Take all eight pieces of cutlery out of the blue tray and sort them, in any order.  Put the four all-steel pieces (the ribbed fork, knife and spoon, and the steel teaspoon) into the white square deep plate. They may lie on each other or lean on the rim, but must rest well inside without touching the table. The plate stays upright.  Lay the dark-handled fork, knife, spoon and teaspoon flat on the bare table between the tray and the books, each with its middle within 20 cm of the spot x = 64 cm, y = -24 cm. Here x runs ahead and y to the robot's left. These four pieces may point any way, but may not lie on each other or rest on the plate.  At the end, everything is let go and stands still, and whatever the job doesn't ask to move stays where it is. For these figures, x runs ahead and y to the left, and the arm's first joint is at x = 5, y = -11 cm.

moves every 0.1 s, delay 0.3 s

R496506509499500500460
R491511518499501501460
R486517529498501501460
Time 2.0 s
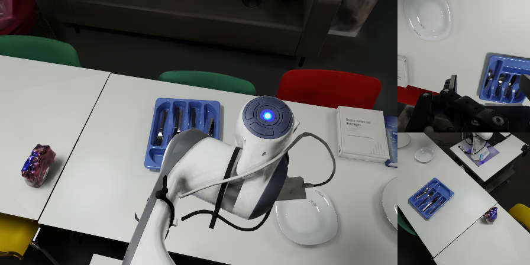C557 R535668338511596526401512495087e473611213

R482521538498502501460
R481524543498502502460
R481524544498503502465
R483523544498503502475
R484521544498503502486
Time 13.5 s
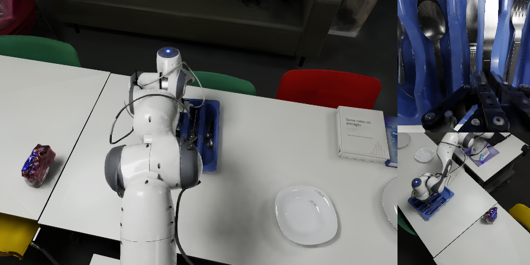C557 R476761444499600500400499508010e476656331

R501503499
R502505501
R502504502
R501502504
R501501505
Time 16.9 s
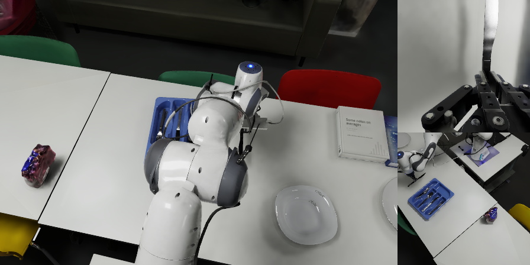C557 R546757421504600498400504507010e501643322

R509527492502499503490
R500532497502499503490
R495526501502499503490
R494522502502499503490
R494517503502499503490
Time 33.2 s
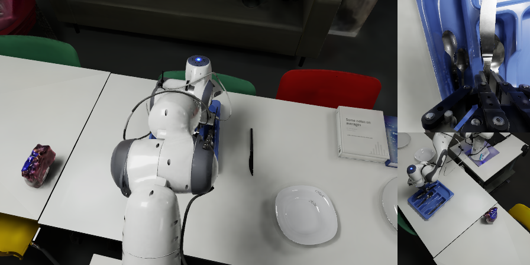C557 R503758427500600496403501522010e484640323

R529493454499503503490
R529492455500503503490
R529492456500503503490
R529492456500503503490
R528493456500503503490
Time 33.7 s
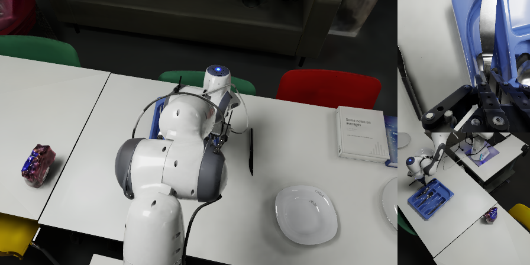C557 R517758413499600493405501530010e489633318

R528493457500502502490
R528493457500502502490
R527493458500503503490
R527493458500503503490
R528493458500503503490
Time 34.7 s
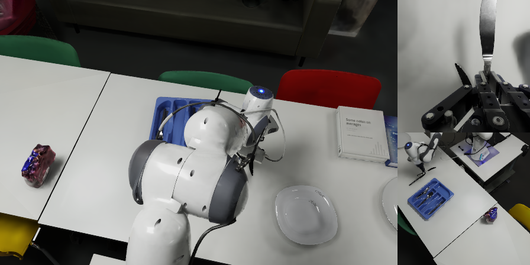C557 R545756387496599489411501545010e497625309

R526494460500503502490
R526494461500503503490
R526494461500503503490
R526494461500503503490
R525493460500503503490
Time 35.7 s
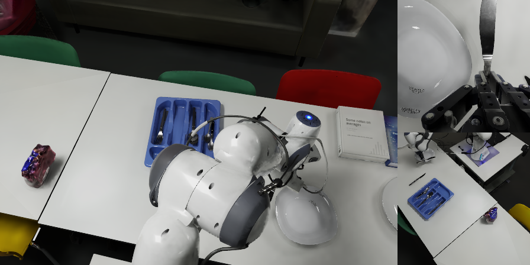C557 R572755362494599487419502558010e506622302

R524493463499503505490
R526493465500503504490
R527497467500503504490
R527501468500503504490
R519515476500501504490
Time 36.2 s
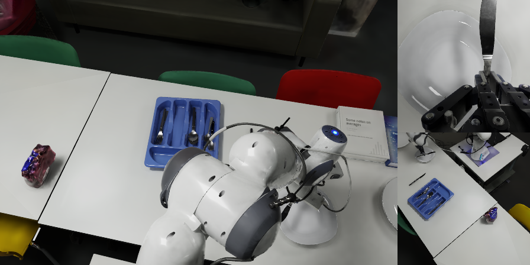C557 R585754348492599486423503564010e510622299

R512525485500500504490
R506531493499499504490
R503531499500498503490
R502527503501497502490
R502523504502497501490
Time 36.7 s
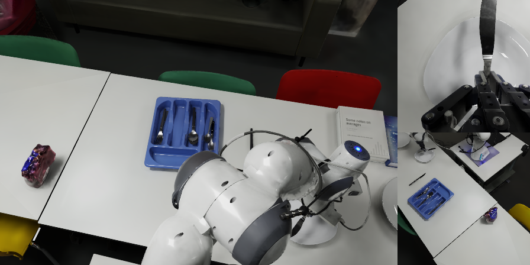C557 R593756337489598486427502568010e515624297

R502518504502497501490
R502515504502497501490
R502511503502497501490
R501511503503497502490
R501512503503497502490
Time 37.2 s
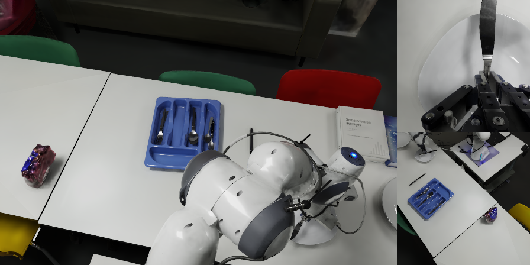C557 R594764336488598484427503569010e517628301

R501513503503497502490
R501511503502497501490
R501509503502497501490
R501507504502497501490
R501505503503497501490
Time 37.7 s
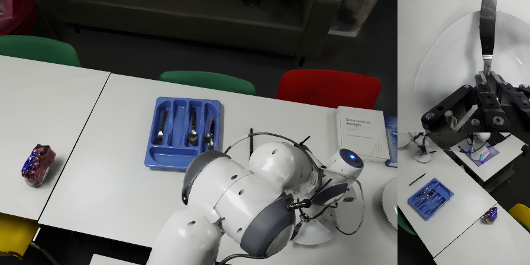C557 R594767336488598484427502568010e518630302

R501504503503498501490
R501504503503498501490
R500504502502498501514
R500503501501498501510
R500502500501499501510
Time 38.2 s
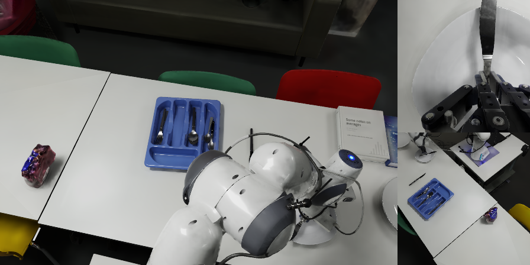C557 R594768337488598484427502568010e519631302

hold
hold
hold
hold
hold
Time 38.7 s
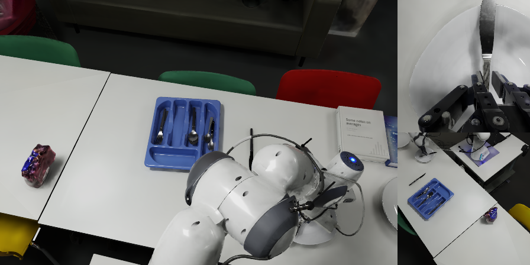C557 R594769337487598486425500567020e520631301

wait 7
R500488500
R500476500
R496464504
R490454505499499500500
R478458512499496500500
R469466518499494500500
R460478522498493500500
R456487522498493500500
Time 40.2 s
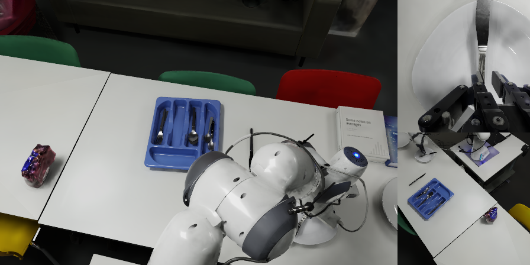C557 R595763341488599488425499566020e518629300

R455492522498493500500
R457493521499493499500
R460493521499493498500
R462492522500494497500
R463492523500494497500
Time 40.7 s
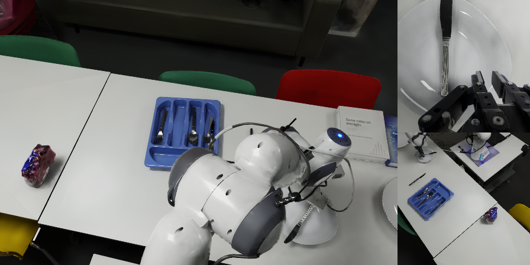C557 R584758353489599489418497558020e512625301

R463493523500494497500
R463493523500493497480
R464494523500493496480
R464494523500493496483
R465495523500494496494
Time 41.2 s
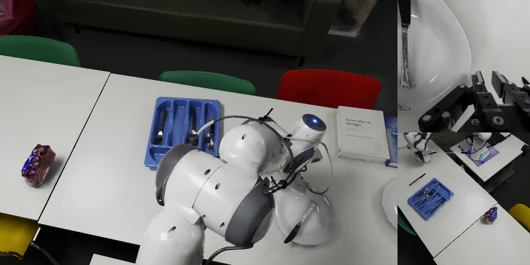C557 R570758366490599490413496549018e507624303

R465495524501494496500
R467496524501494496500
R467496525501493496500
R468497525500493497500
R469497527500493497500
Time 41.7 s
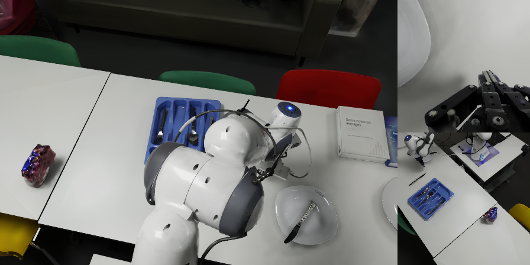C557 R557758378492599492408496540000e503624306

R470498529500494496500
R472500530500494496500
R472502531500494496500
R472504532500493496500
R473505533501493495500
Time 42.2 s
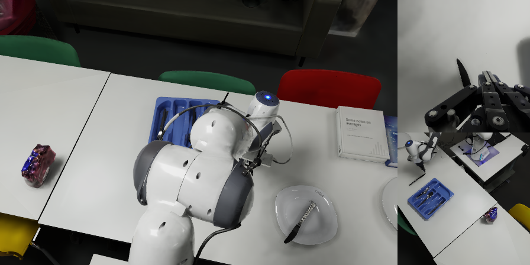C557 R544757389494600495405495530000e498625308

R473505534501493495500
R473504534501494495500
R473504534501494496500
R474504534501494496500
R483503524500496496500
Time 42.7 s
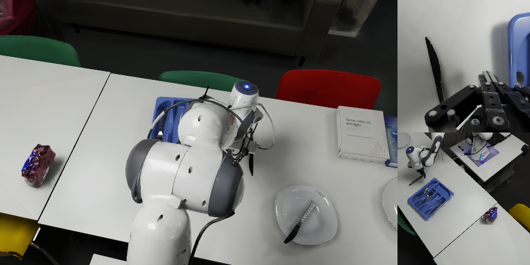C557 R531758401495600497402496520000e495628312

R486503522500496496500
R488503519499497496500
R488502518499497496500
R489502515499498496500
R490502512499498497500
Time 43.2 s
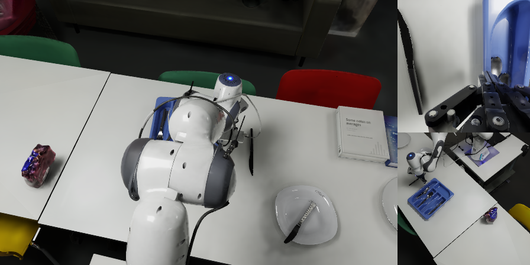C557 R521759412496600500401497512000e492631316

R492501509498498497500
R494501508498499497500
R495500506498499497500
R494500505498499497500
R494500505498499497500
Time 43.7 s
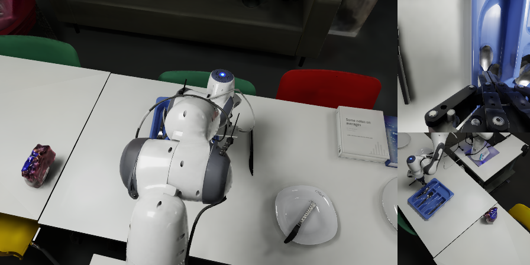C557 R517760418497600501400497508000e490634318

R494500504498499497500
R496500502497500497500
R499500500497500497500
R500500498497500497500
R501499497497501497500
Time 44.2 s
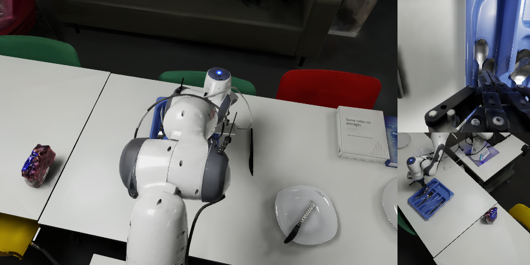C557 R515760420497600502400497506000e490635319

R500499496497501497500
R500499496497501497500
R500499497497501498500
R500499498
hold
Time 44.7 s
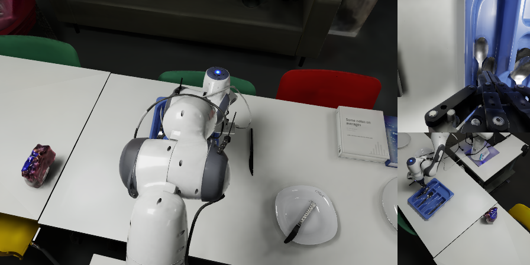C557 R514760421498600502400498506000e490636320

hold
hold
hold
hold
hold
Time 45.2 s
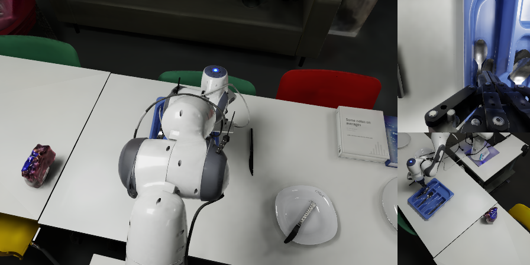C557 R514759421500600499400500506000e489636320

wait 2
R498501491
R498503481500501500500
R497510475
R497514471501502500500
R497520477
R497524483
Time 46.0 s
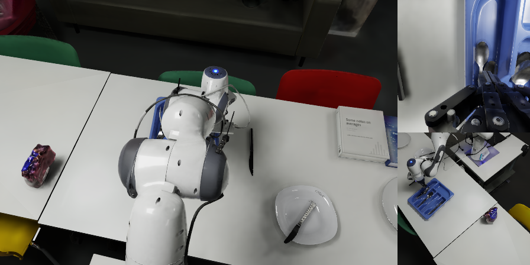C557 R514761419500600498400500507000e489636320

R497523489503501500500
R497522495503501500500
R497519498503501500500
R497516500503501500500
R497510501503501500500
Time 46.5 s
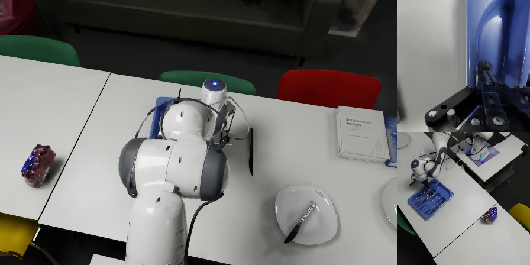C557 R514769413500600497400501508000e489637320

R498505502503500500500
R498502502503500501500
R498501502503500501500
R499501502503501501500
R499501502503501501500
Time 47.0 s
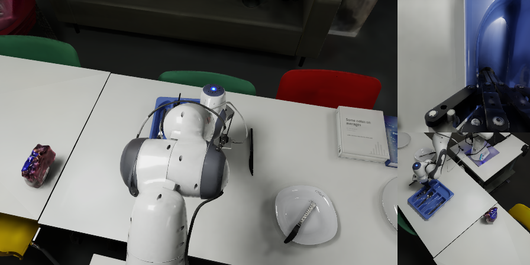C557 R514774412501600497400501508000e489639322

R497501494
R495501487
R494500480
R493499475
R491499471
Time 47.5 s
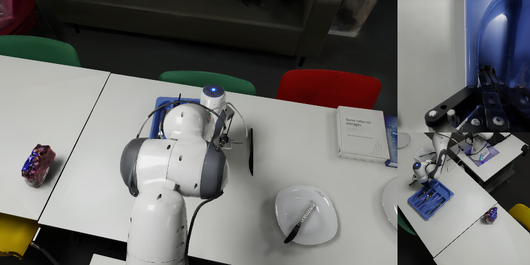C557 R514774413501600499400501508000e489639322

R489499468
R486499468
R484499468
R483499468
R483499468
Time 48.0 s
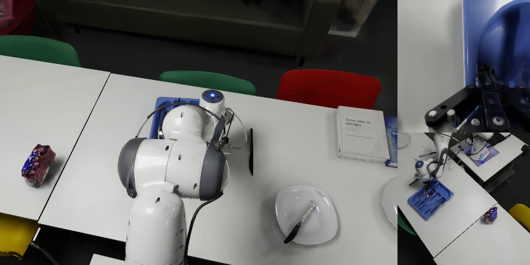C557 R514774408501600500400501509000e489636320

R485499467
R486499467
R489499472
R490499478
R492489484
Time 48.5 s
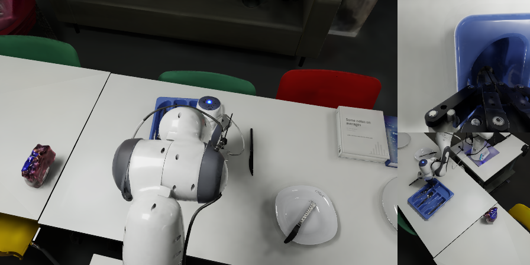C557 R511774401501600500400501508000e488632317

R492478488
R493465490
R493453491
R496454500
R499459509
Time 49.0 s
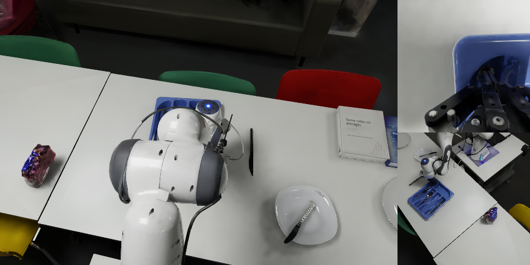C557 R510773398501600500400501508000e487629315

R501472516498502501500
R504484520498503500500
R504493519498504500500
R504499517497504500500
R504502515497504500516
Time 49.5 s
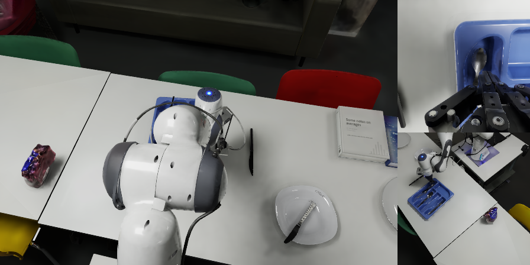C557 R510761402500600502400500509000e487624311

R504502514497503500516
R503501512497503500513
R502500511497502500500
R502499511497502500500
R502499511498502501500
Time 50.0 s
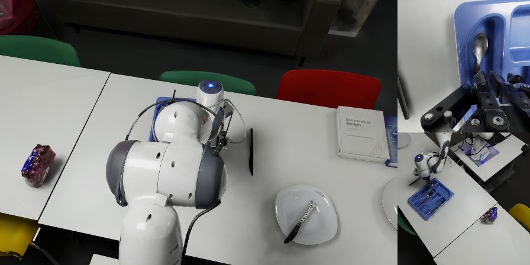C557 R511760408501600502401500513015e487627313

R502499508498502501500
R501499505497502501500
R500499502497502501500
hold
hold
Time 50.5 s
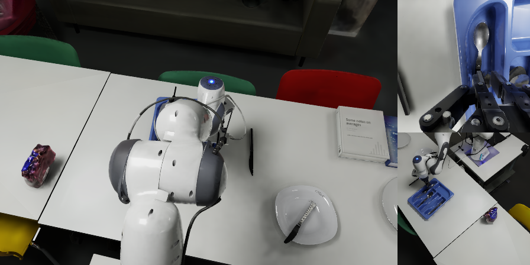C557 R512760412501600502401500515017e487629315

hold
hold
hold
hold
hold
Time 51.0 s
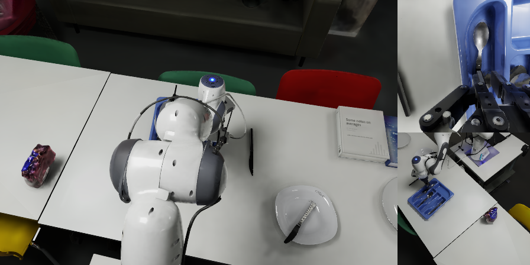C557 R512760412500600500401500516017e487630316

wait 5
R501503498500500499500
R501506496
R501509495500500498500
R501510494500500497500
R502511494501500497500
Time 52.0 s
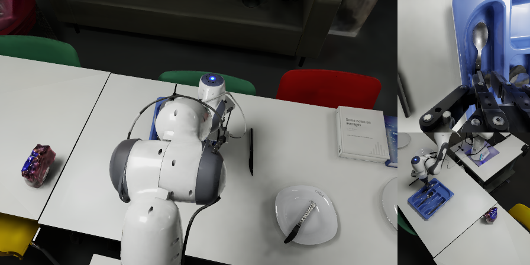C557 R512760412500600499401500516017e487630316

R502511494501500496500
R503509495501500496500
R503506496502500497500
R503503498502499497500
R504502498502499497500
